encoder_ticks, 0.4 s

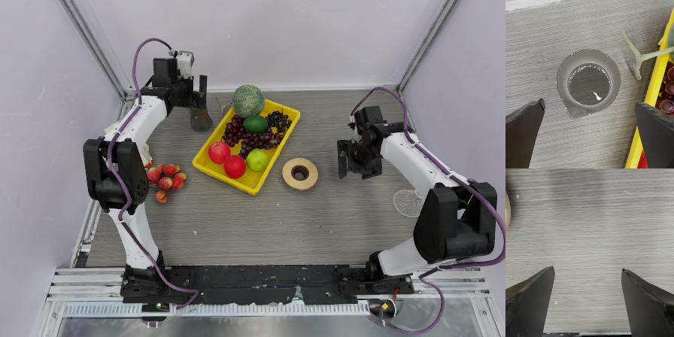R joints 6 88 64 -50 3 8, 295 -276 99, 28 -2 -96, -3 -100 1, 64. L joints -6 115 97 -19 3 2, 555 237 175, 79 -14 -59, -18 -98 0, 83. Camera -113 15 853, 50 2 -87, 0 -100 -3
2116,3051,2780,1482,2081,2133,64,1979,3355,3156,1830,2083,2075,83

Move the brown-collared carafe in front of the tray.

2286,3239,2956,1526,2062,2070,64,1979,3355,3156,1830,2083,2075,84
